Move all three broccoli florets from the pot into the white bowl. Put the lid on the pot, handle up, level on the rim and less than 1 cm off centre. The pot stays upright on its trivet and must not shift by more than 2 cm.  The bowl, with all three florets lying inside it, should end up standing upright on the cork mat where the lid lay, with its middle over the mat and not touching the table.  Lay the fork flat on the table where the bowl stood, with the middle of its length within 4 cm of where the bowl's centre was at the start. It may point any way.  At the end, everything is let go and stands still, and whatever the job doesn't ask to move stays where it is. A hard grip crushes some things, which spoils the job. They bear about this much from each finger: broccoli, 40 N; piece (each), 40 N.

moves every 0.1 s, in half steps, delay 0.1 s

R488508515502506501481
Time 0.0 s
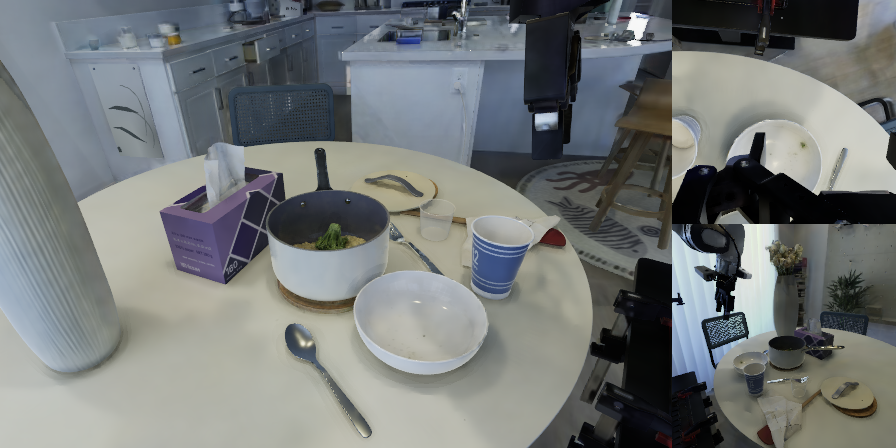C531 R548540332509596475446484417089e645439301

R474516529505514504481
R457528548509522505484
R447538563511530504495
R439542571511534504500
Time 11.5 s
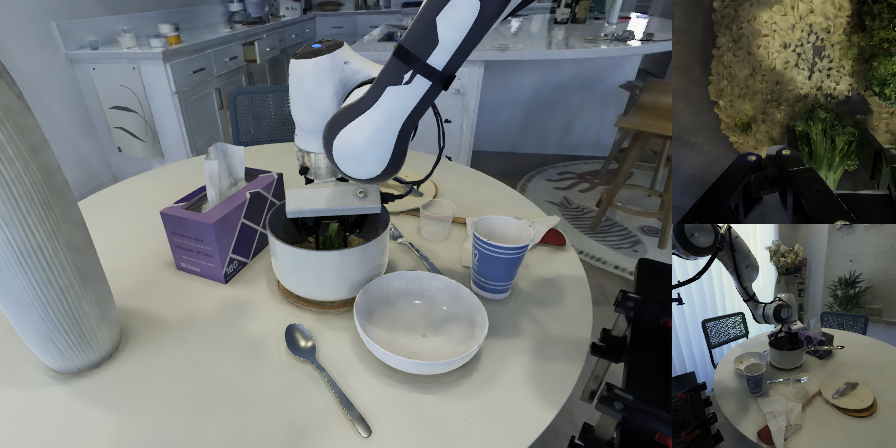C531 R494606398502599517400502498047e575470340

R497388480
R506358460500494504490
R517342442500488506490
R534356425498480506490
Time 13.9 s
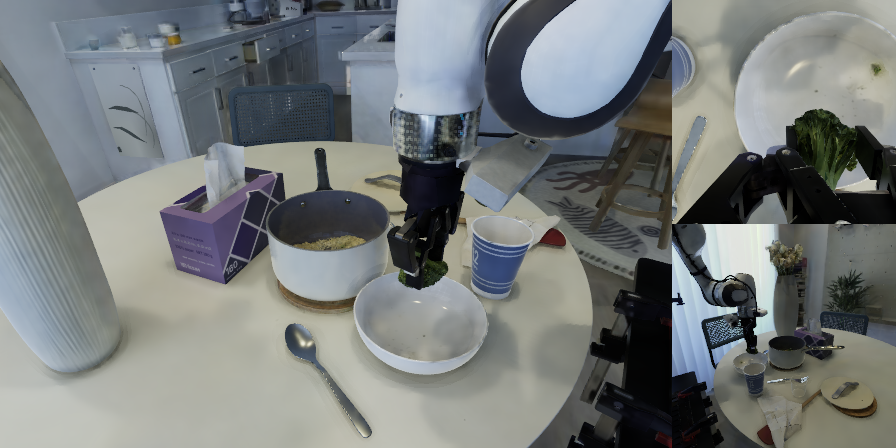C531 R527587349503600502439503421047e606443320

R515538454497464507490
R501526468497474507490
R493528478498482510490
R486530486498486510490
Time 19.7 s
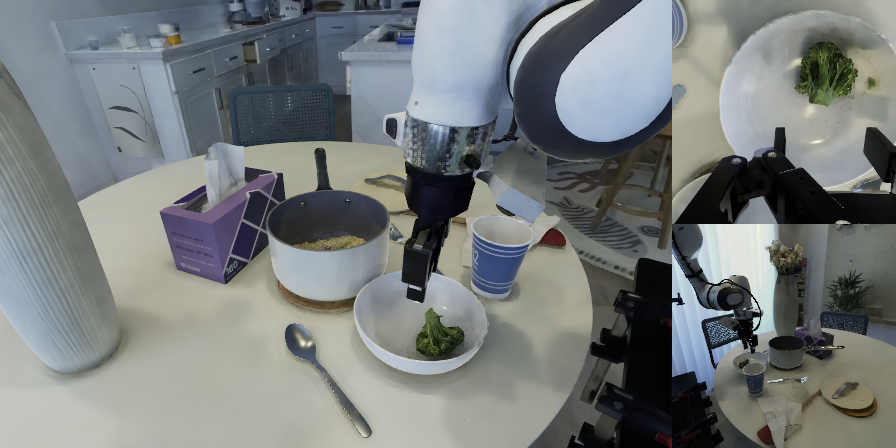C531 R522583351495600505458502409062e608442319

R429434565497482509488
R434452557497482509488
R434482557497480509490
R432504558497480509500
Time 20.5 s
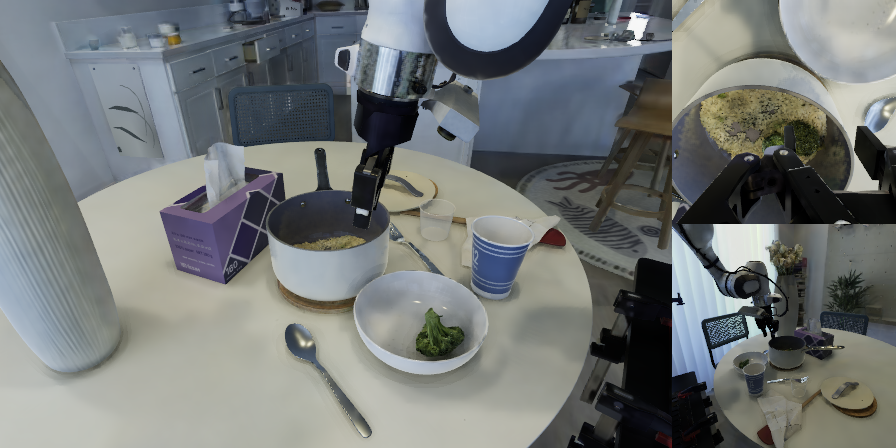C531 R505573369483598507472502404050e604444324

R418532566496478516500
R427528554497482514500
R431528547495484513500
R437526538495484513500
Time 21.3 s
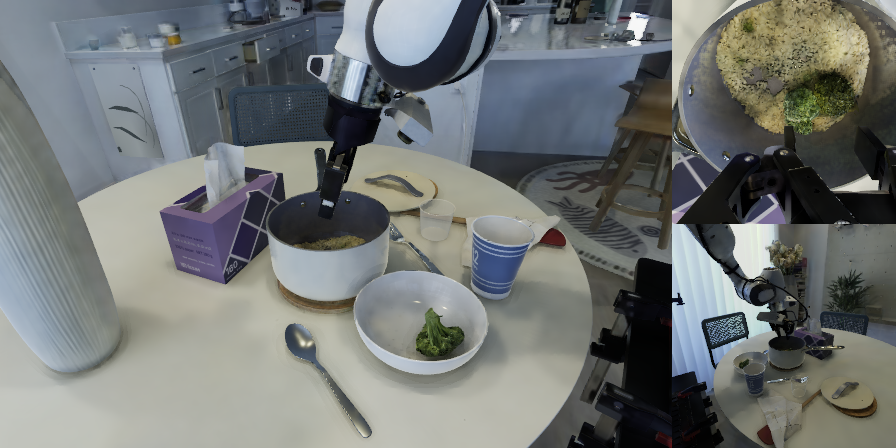C531 R492577383473596505484501401050e596451334

R460518515495490509500
R463516514495492509500
R465516515495492509500
R465516513495492509500
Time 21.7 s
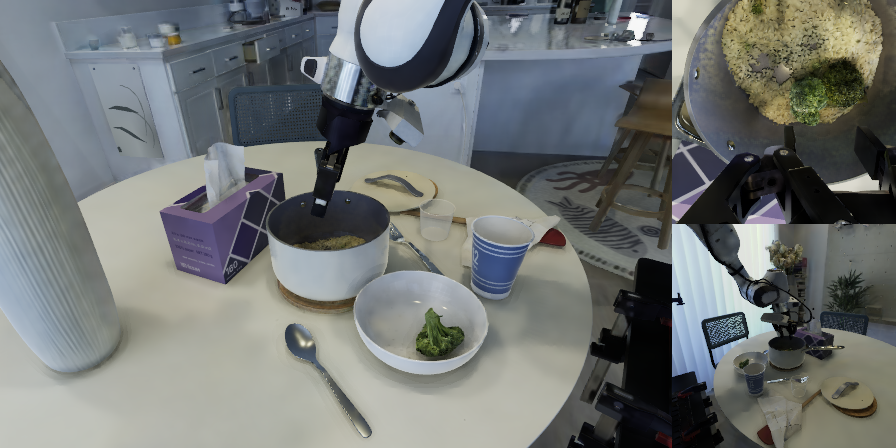C531 R490577385471596504487500401050e594453336

R469516510495494507500
R474516507495494507500
R478516502496496505500
R478514501496496505500
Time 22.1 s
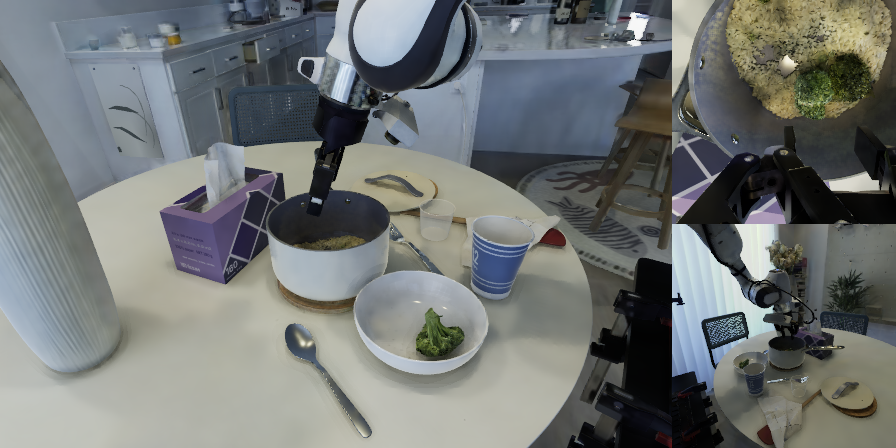C531 R488578387470595504488500401050e594454338

R481514499496496505500
R481512499496496505500
R485512501497496503500
R489510500
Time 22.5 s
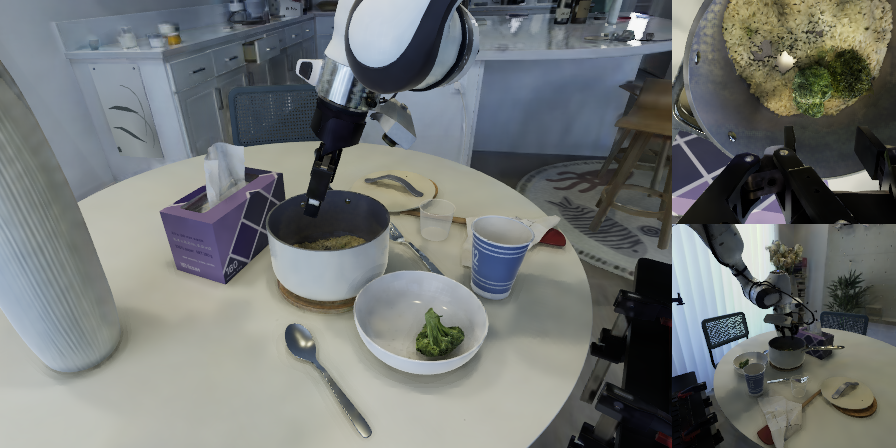C531 R487579386468595502489499401050e593454339

R493506502
hold
hold
R503496499
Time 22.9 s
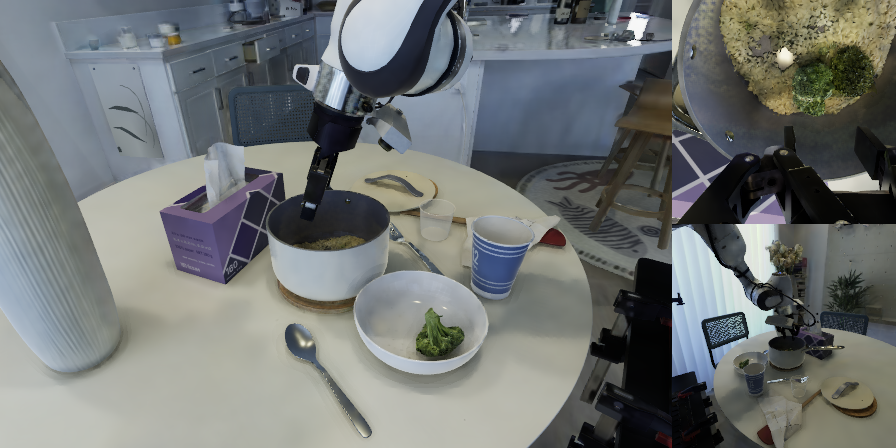C531 R485580387468595501490498401050e592456340

R503496497
R505496498
R505496498
R504496500
R504496500
R504496500
R504496500
R505496498
R505498498
R505500498
R505500498
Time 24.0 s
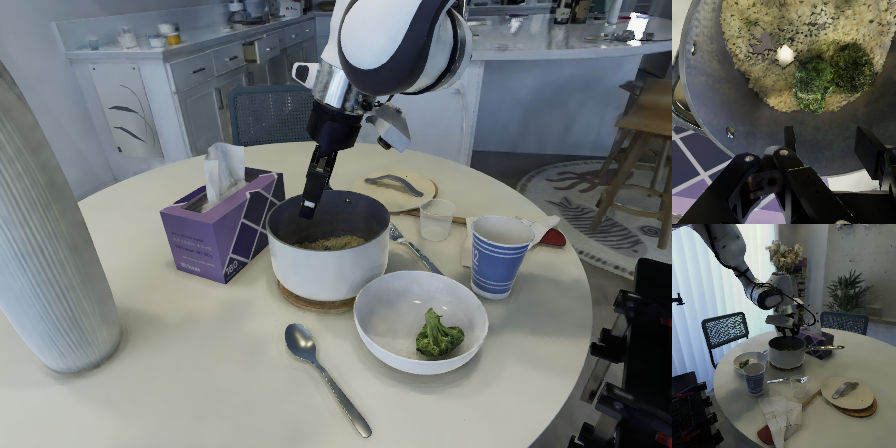C531 R485579387467595502490498401050e592455340

R505502498
R505500498
R504500500
hold
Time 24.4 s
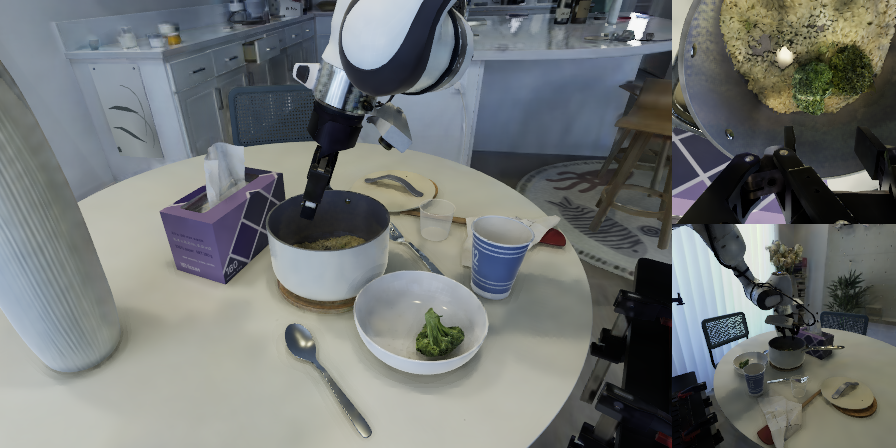C531 R486579386468595502490498400050e592455339

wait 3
R493520502501498498500
R485538501501496496500
R476564502503494493500
R464590504503490491500
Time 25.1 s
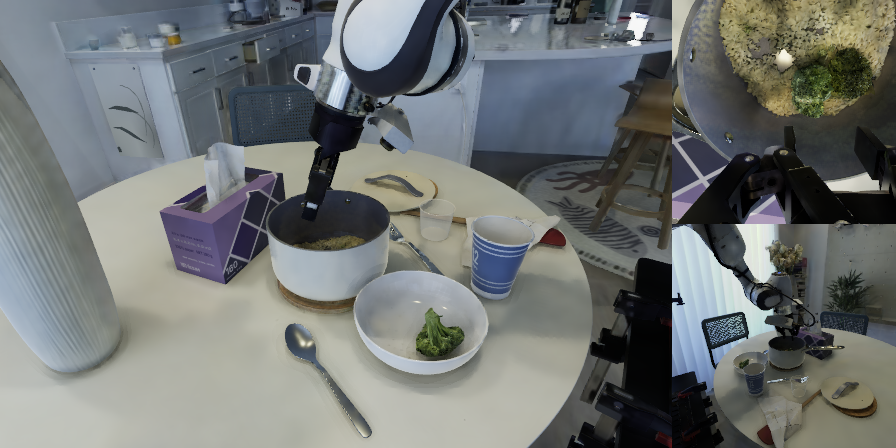C531 R486581386469595501491498400050e591457340

R453600510505490491500
R452586514505492493500
R455580517506496496500
R457568518505498498500
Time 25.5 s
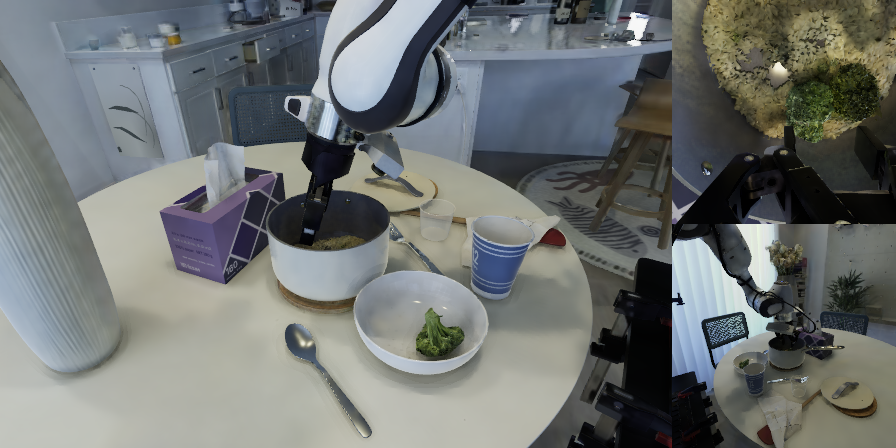C531 R484593385473596499495498400050e585462343

R461560518506498500500
R464554516506500500500
R467548515506500500500
R468544516506500500500
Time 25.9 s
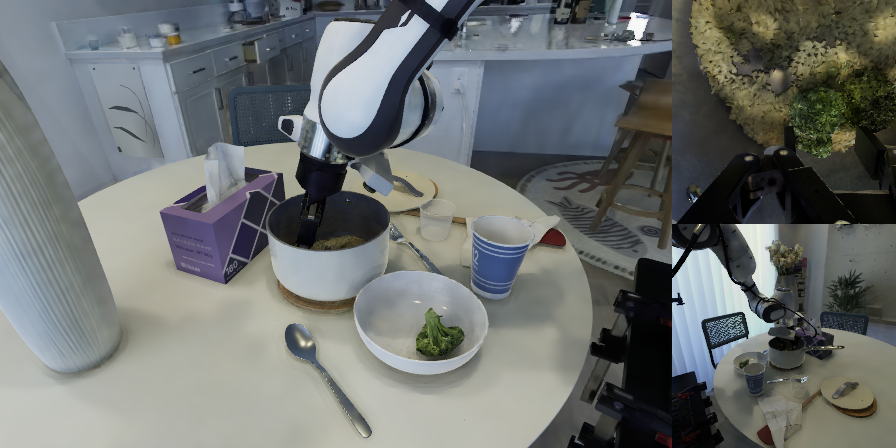C531 R481599385473596499495498400050e582467345

R471538515506500502500
R471536515507500503500
R474536514508500501500
R474538512506500500500
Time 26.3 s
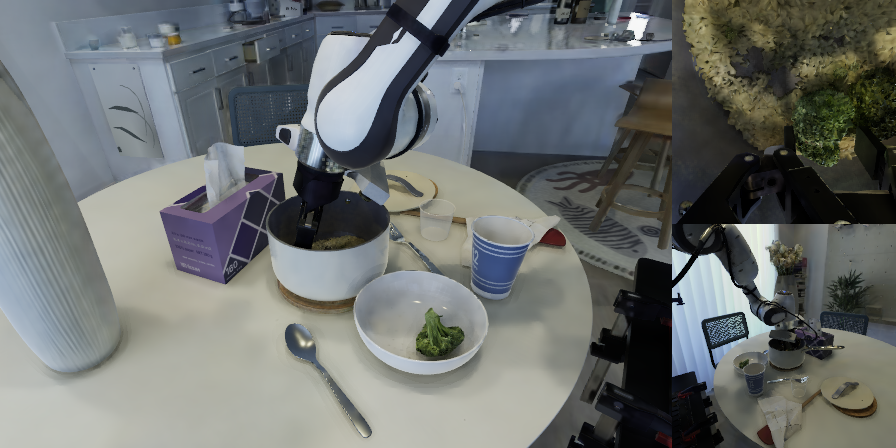C531 R480602386473596499495498400050e580469346

R475532510506500500500
R477528511
R479524509506500500500
R481522510506500500500
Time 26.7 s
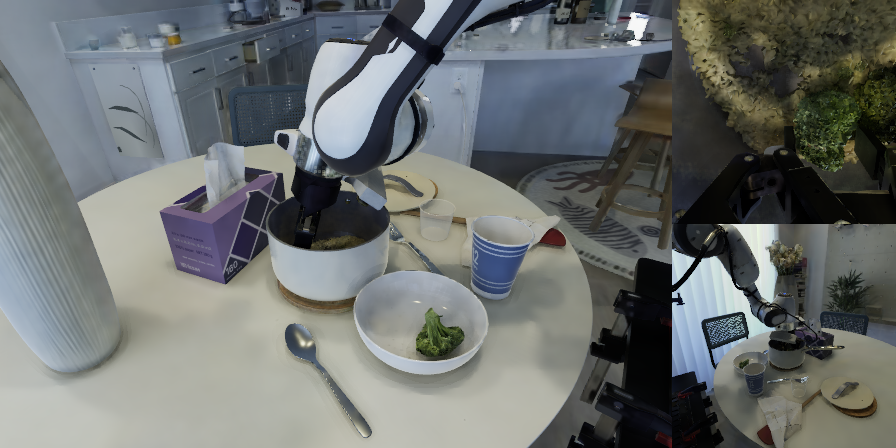C531 R479603386473596499495498400050e579471346

R481520510506500500500
R484520509506500500500
R485518507
R488514504
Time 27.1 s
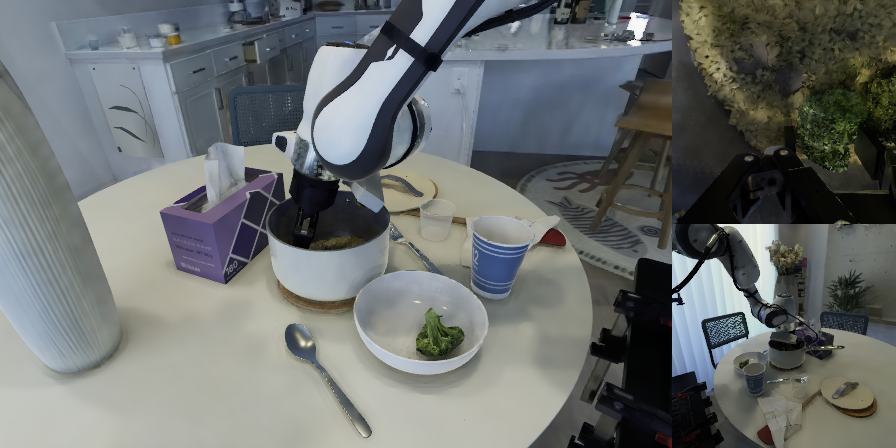C531 R478605387473596501496500400050e578472346

R492508504
R500500500
hold
hold
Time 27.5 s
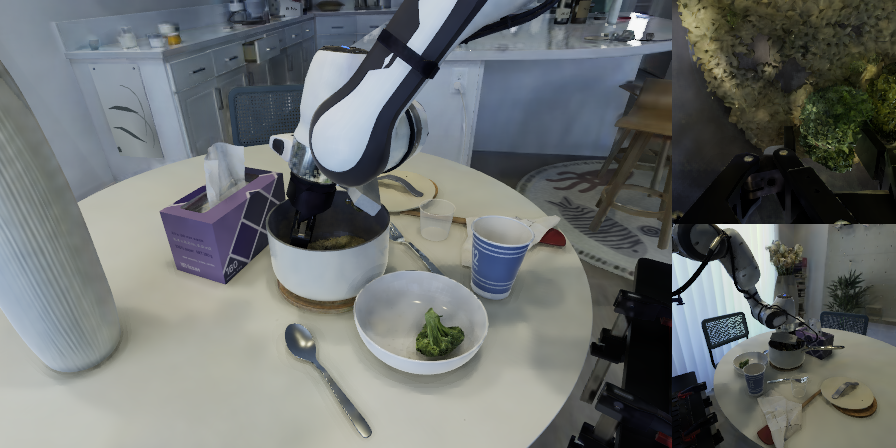C531 R477605387473596502495501400050e577473346

hold
R503500499500500500460
R503500499500500500460
R503502499500500500460
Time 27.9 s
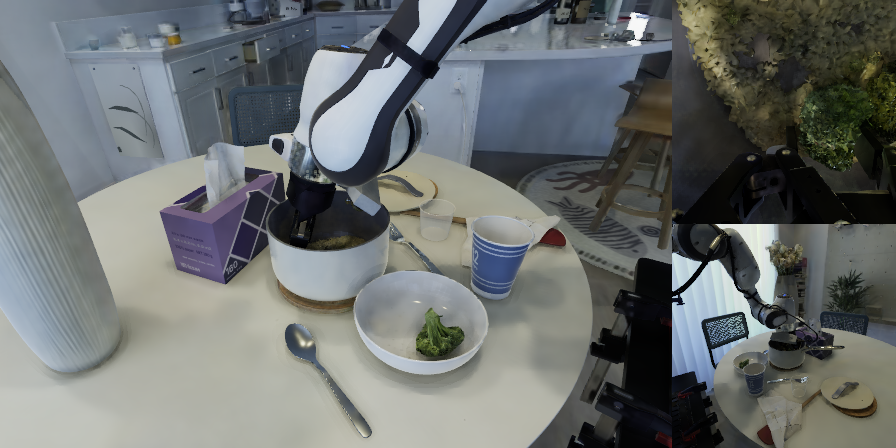C531 R477605387473596502495501400037e577473346

R504504500500500500463
R504502500498500499470
R504502500498500499470
R504502500498500499470
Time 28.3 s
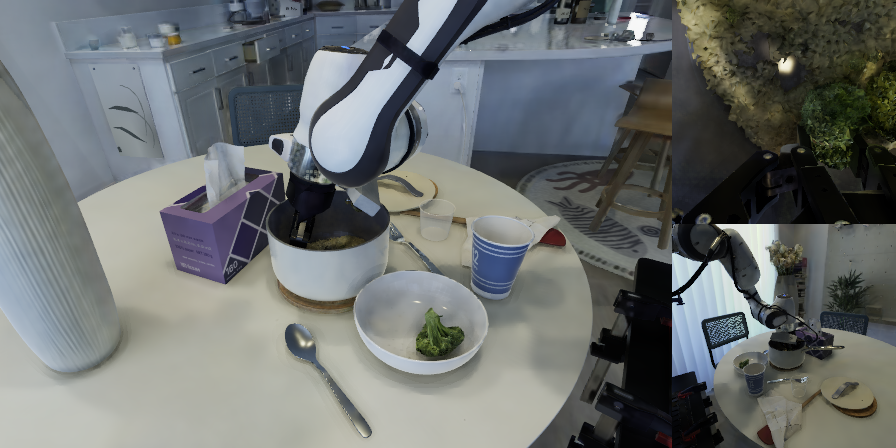C531 R477605387473596502495501400031e577473346

R504502500
R504502500
R504502500
R504500500
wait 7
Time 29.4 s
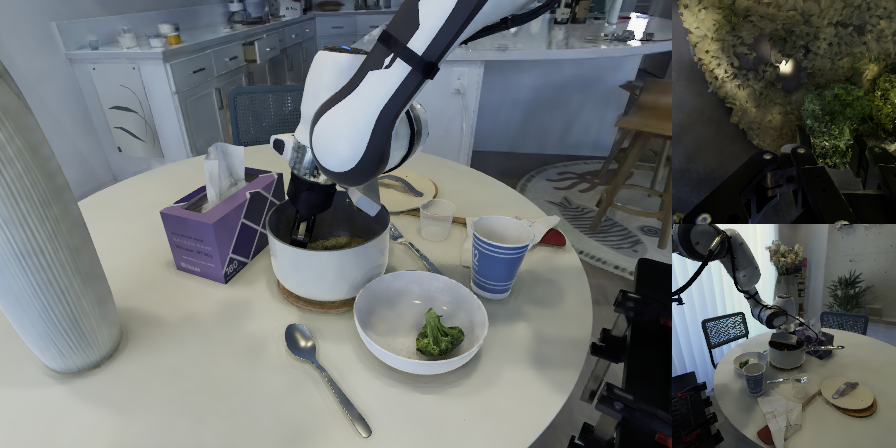C531 R477605387472596502495500400031e577473346

hold
hold
hold
hold
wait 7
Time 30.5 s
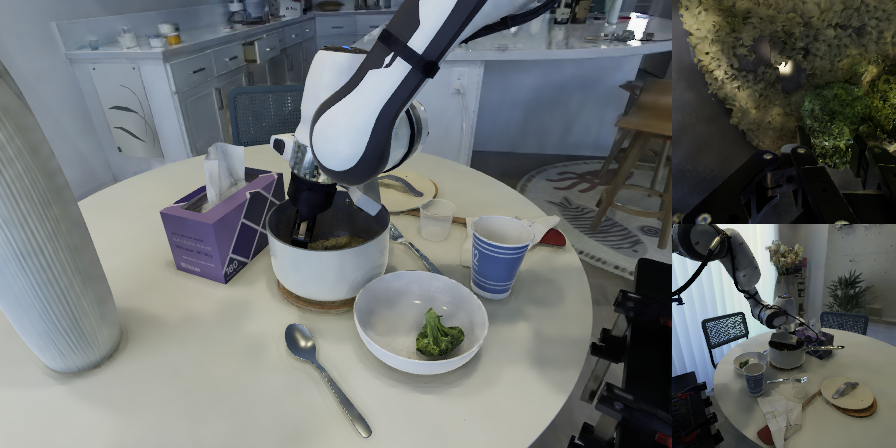C531 R478605387473596501495500400031e577473346

hold
R501494498
R503486497
R510468497
R513450499
R524412498
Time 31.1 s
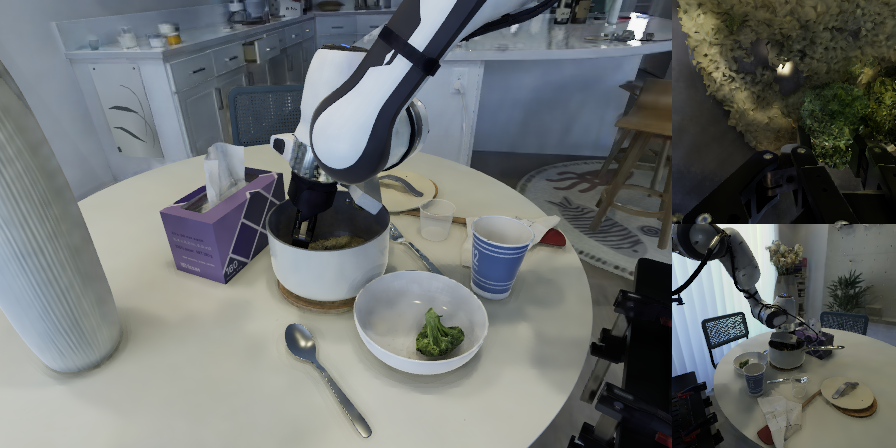C531 R479604386474597501496499400030e579471346

R530378499
R547354488502498501490
R562342476503494499490
R574358461503492497490
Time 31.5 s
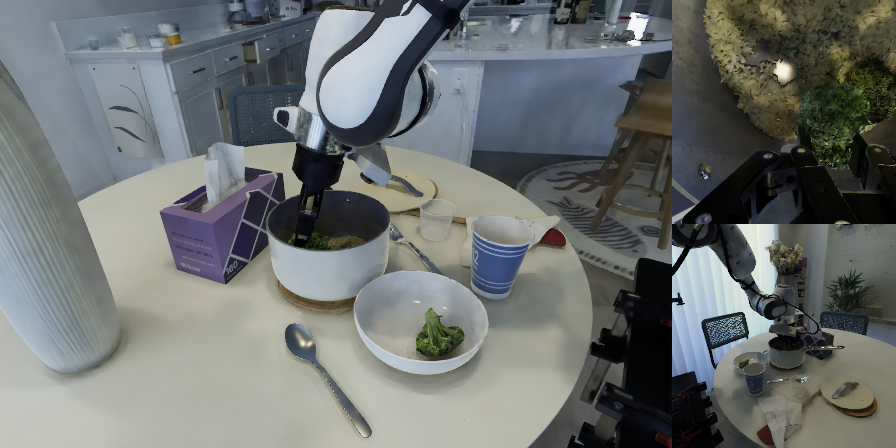C531 R483589386475597500497499400030e586462342

R580378451501490496490
R579408448501488496490
R576430451501486496490
R572448456502486494490
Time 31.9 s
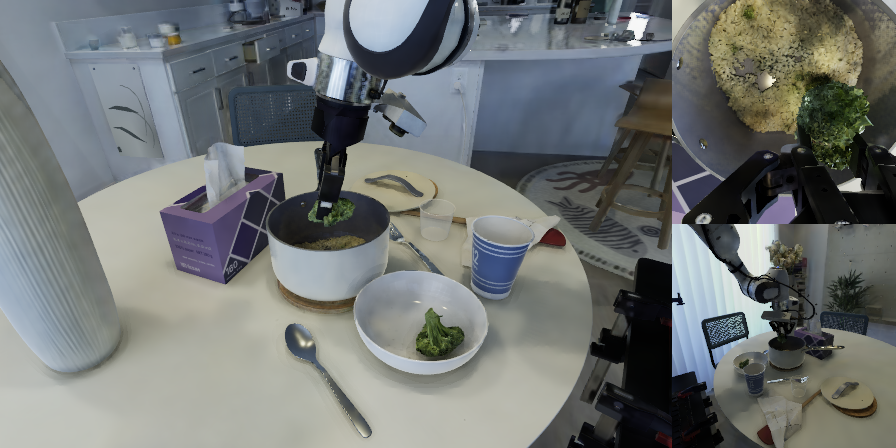C531 R494575378480598498504499400030e596451334

R569458457502486494490
R565466458504486495490
R565472458503486497490
R565484458503486497490
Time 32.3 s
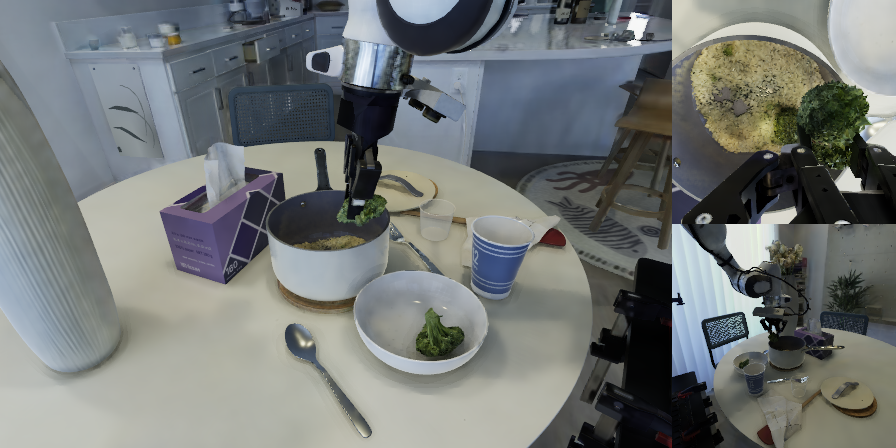C531 R505573371486599497513498401030e603446328

R562492459503486497490
R559506462505486498490
R553514466506486496490
R545526472506484496490
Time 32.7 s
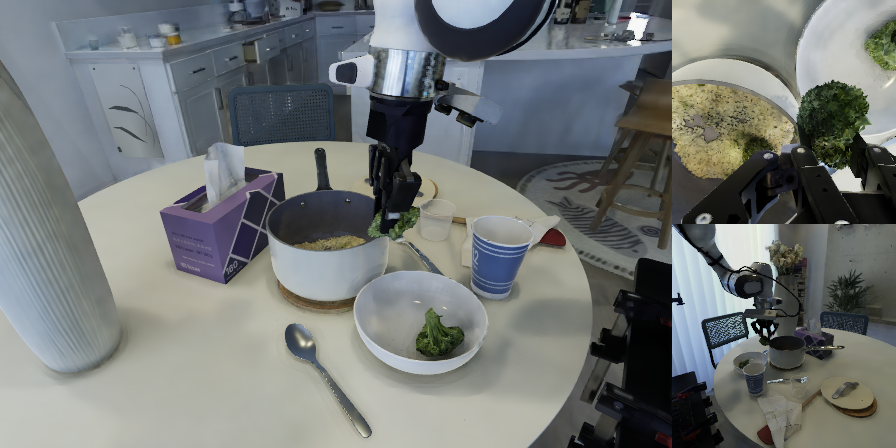C531 R516576363492600495521497402030e607443324

R538534478508484496490
R530542483509482499490
R522548487511482500490
R512554490511482500490
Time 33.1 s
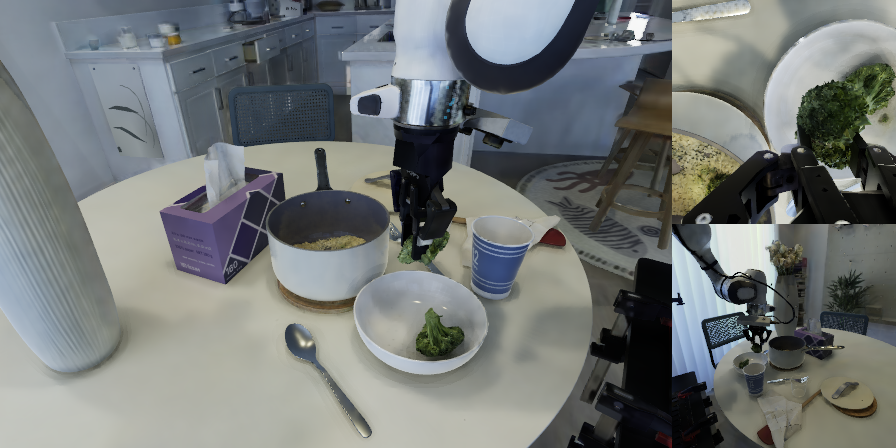C531 R525583358499600495528495404030e607443324

R505560491511482500490
R490544498509488503490
R482544504509492505490
R478542509508496507490
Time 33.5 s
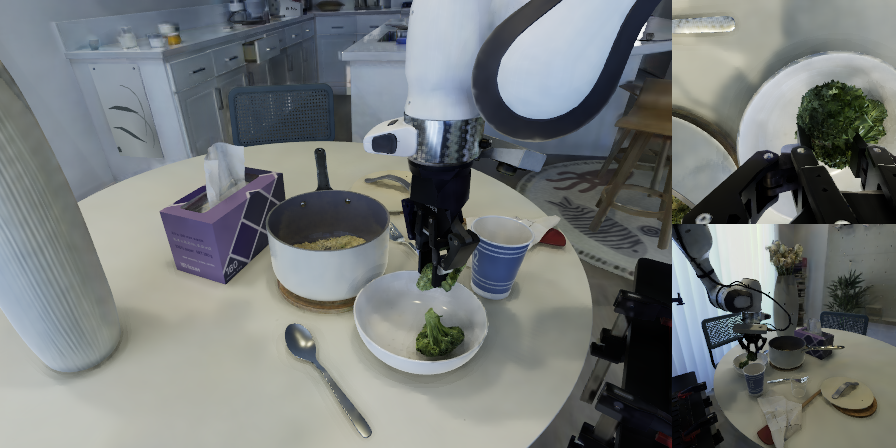C531 R530592355503600496536495407030e605444325

R477542511508498507490
R474530512508500507490
R472528513508502507490
R468522516507504509490
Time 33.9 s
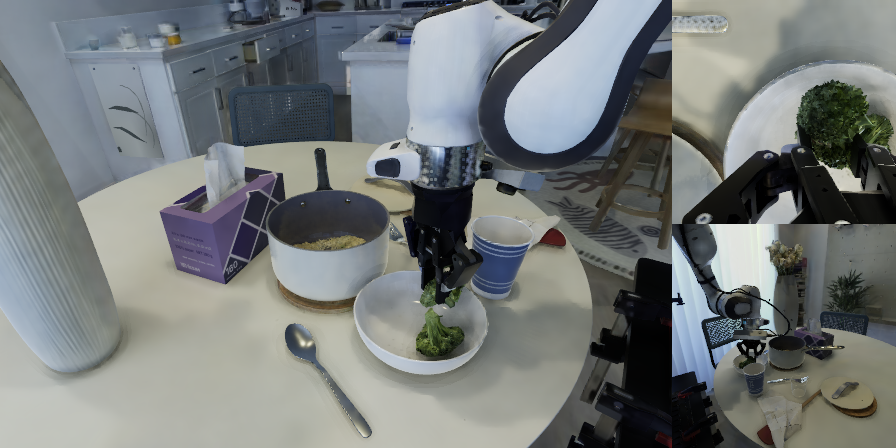C531 R531598354504600496539495408030e601446328

R466520517507506509490
R466518517507506509490
R466518517507504509490
R464518516507504509490
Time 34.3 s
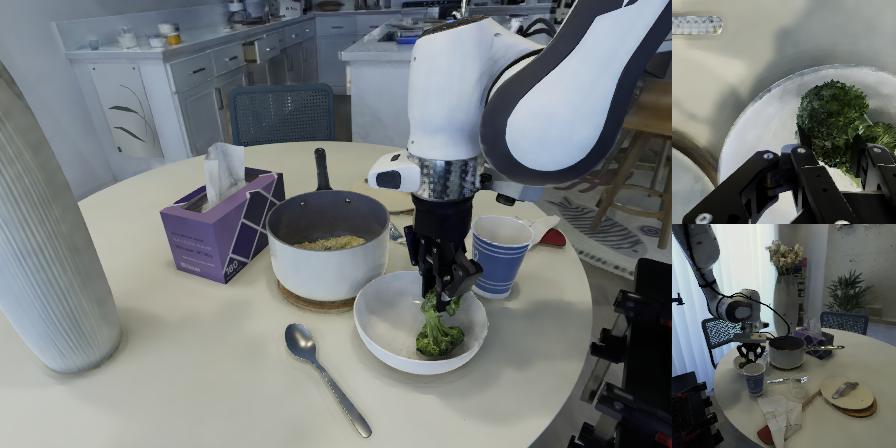C531 R532601354504600496539495408030e599448330

R464518516507504509490
R463514518507504509490
R463508518507504509490
R463502518507506509490
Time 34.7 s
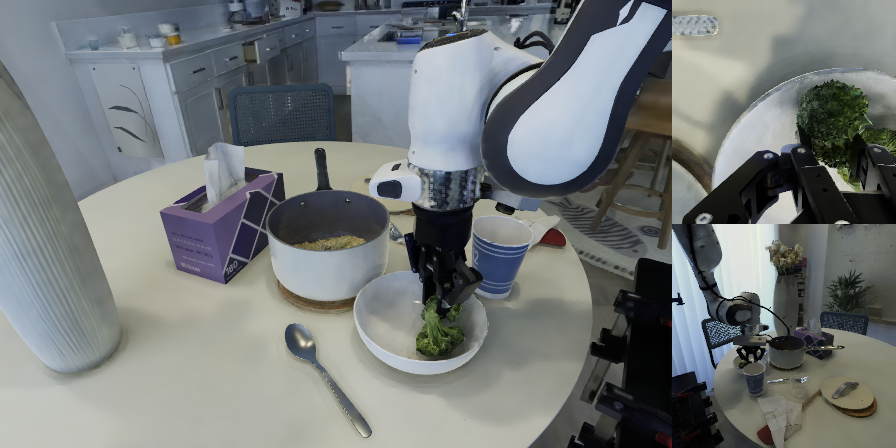C531 R532604354504600496539495408030e598449331

R461498520507506509490
R461496520507504509490
R461496518507504509490
R469498514506504507490
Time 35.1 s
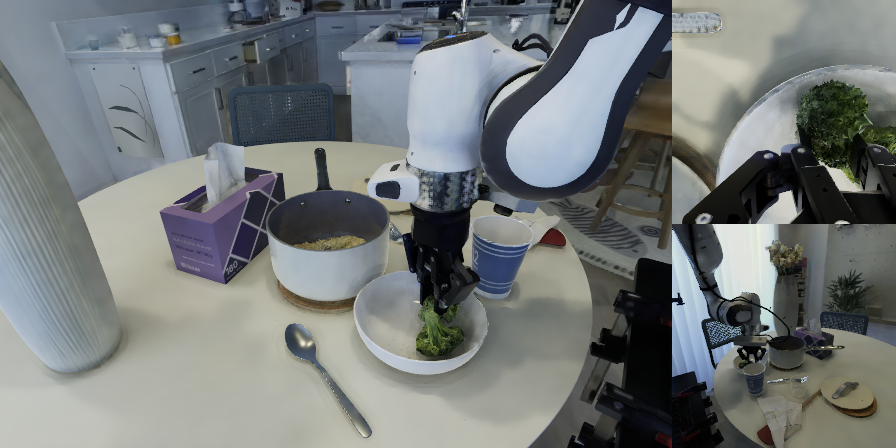C531 R530603355502600498538497408030e597449331

R479500509505504504490
R490502505
hold
hold
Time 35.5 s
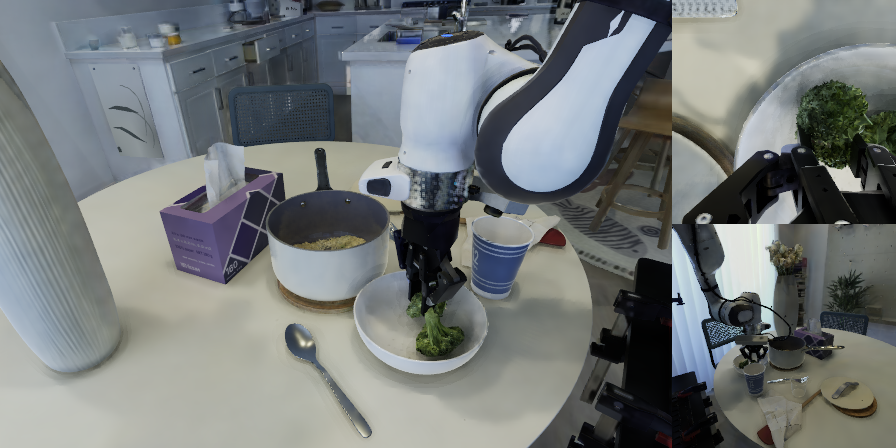C531 R527604356500600500537500407030e596450331

hold
hold
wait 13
R503498499500498500515
R503498499500498500515
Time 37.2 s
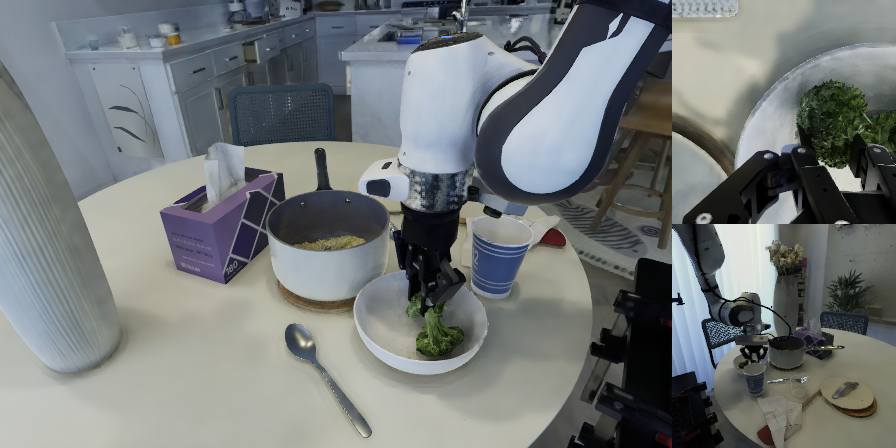C531 R527604356501600500537500407030e596450331

R503498499500500500515
R503498499500500500508
hold
hold
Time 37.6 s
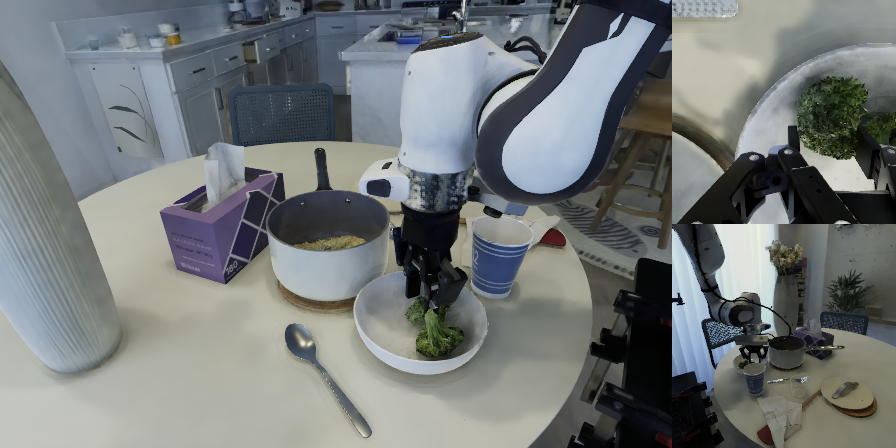C531 R527604356501600500537500407045e596450331

hold
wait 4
R500478500
R500454500
R494416504497498501500
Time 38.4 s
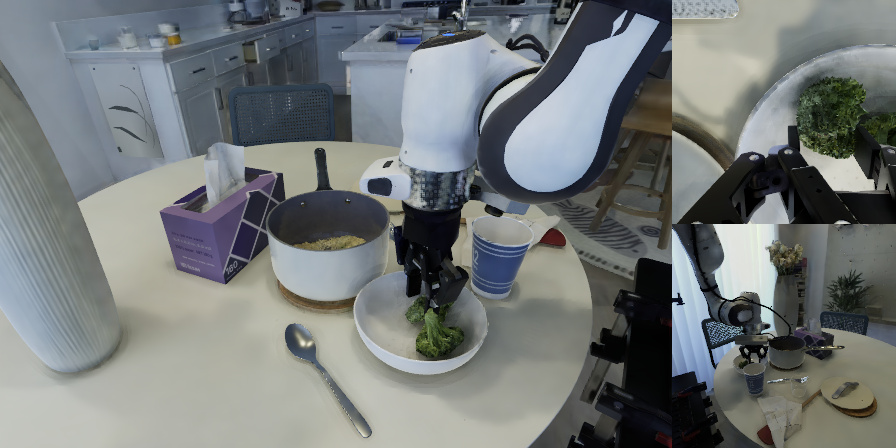C531 R527602356500600501537501407045e598448330

R492384505496496500500
R477364515492490504500
R466356523491484507500
R455380528488482510519
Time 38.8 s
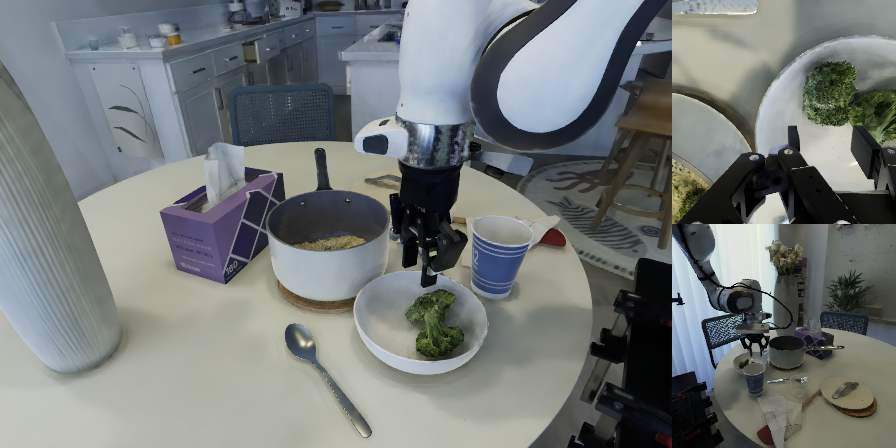C531 R524585359498600500540501408045e605444325

R449408528486480510519
R436456534483478511517
R421490539481474512507
R410516546479472511500
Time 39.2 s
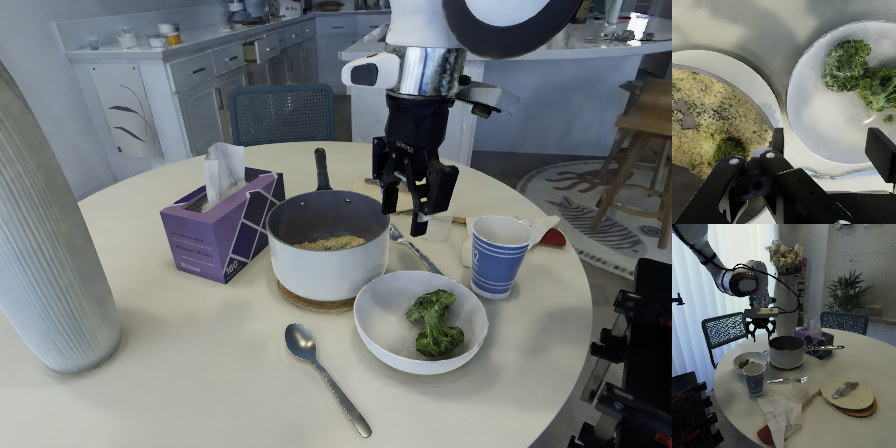C531 R517572365492600497548501412064e609442323

R420526536479478509500
R415532539478478509500
R409532539477476511500
R403528543477474511500
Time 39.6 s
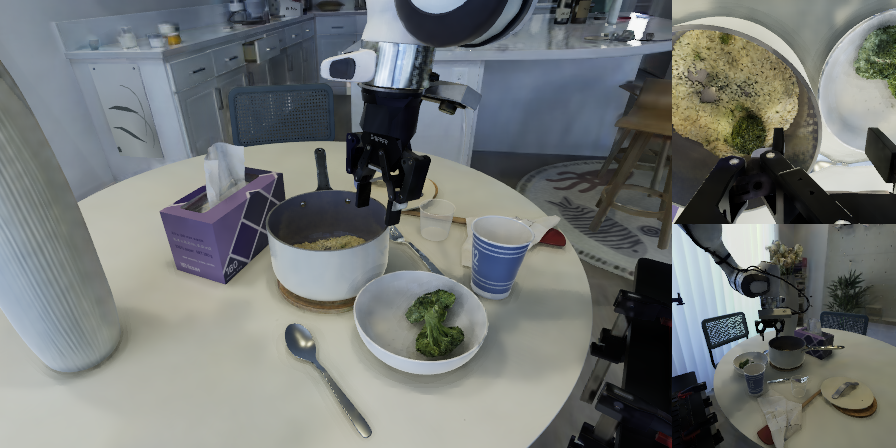C531 R509574371489599490557498418064e603446330

R414526536477478511500
R419524534478480509500
R426524528479482509500
R430520523479484509500
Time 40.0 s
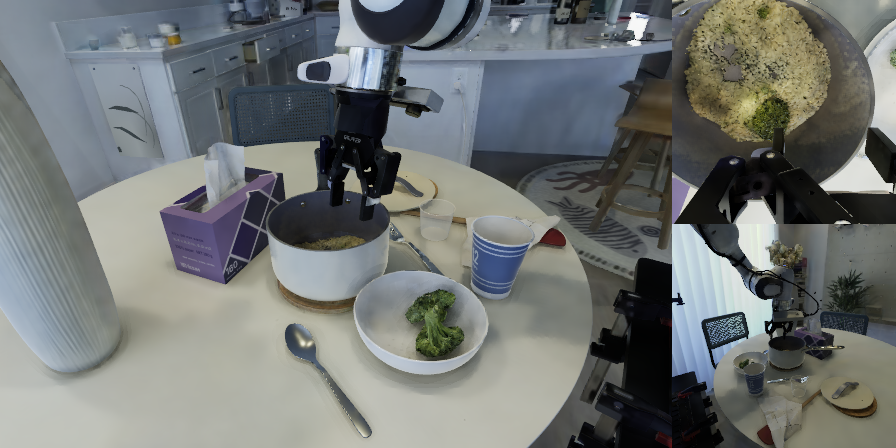C531 R500576377487598483565496424064e598451337

R436518517482486508500
R444518513482488508500
R452516510485488507500
R457514507485490507500
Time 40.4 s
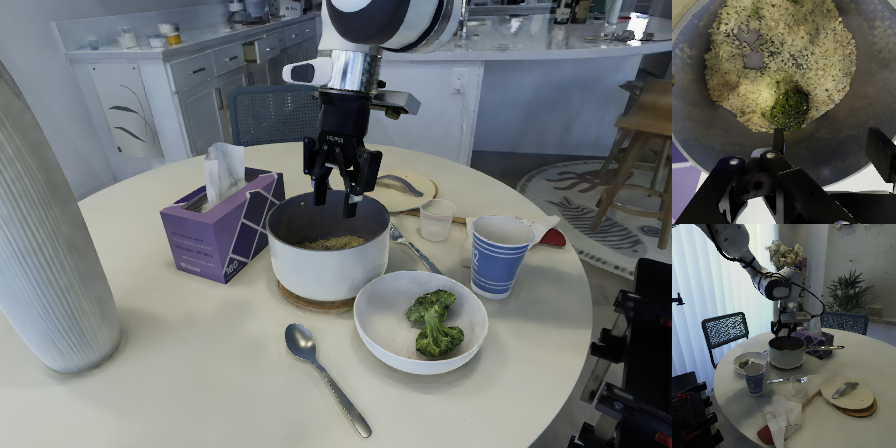C531 R494578381486597479569494428064e594456342

R461514507485490505500
R462512505485492505500
R462512505485492507500
R467512503487494506500
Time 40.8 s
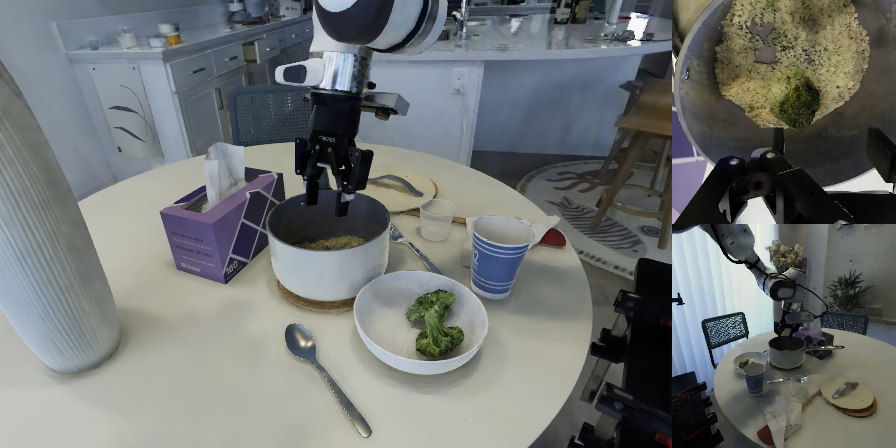C531 R491578382486596477571493430064e592458345

R473512498487494506500
R478512496488496504500
R481510493490496505500
R481510493490496505500
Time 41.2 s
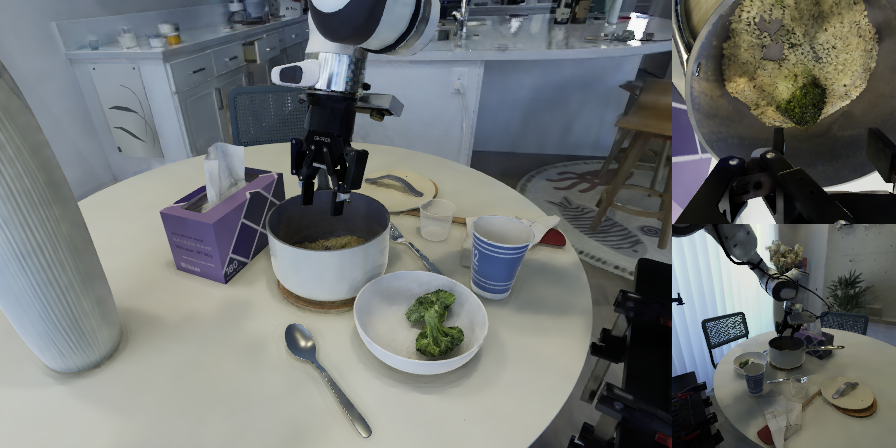C531 R490579383486596476572493431064e591460346

R483508494490496505500
R485508494490498503500
R490508498493498502500
R494504500
